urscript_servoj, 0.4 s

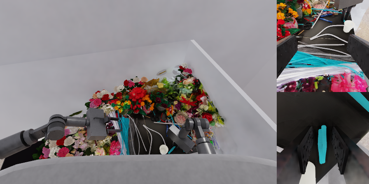R joints 110 -97 -87 -66 -4 88 49, 358 -236 21, -5 6 -100, -76 -65 0, 24. L joints -101 -58 150 -114 -40 40 19, 414 133 255, 21 -77 -61, -97 -26 0, 68. Torso joints 207. Base. Camera 63 3 971, 64 1 -77, -1 -100 -2
servoj([1.9168, -1.6868, -1.5218, -1.1433, -0.0660, 1.5339, 0.8611]) # right
rq_move(190) # right
servoj([-1.7547, -1.0091, 2.6209, -1.9965, -0.6939, 0.6916, 0.3351]) # left
rq_move(70) # left
set_torso([0.207])
set_base([0.000, 0.000, 0.0000])

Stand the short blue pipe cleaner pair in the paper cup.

servoj([1.9183, -1.6841, -1.5241, -1.1211, -0.0630, 1.5135, 0.8626]) # right
rq_move(194) # right
set_base([0.000, 0.000, -0.0001])
